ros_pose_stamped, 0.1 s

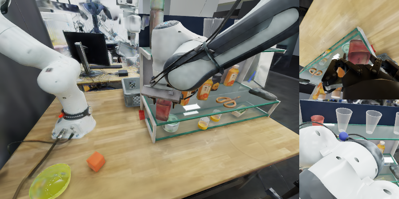R 595 374 205, 20 -17 -96, 59 80 -2, 89. Camera 180 577 537, 80 -25 -55, -28 -96 3
pose: {position: {x: 0.5954, y: 0.3739, z: 0.2055}, orientation: {x: 0.308, y: 0.942, z: -0.051, w: 0.123}}
gripper: {position: 0.0888}

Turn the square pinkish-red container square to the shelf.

pose: {position: {x: 0.5995, y: 0.3721, z: 0.1896}, orientation: {x: 0.311, y: 0.941, z: -0.040, w: 0.125}}
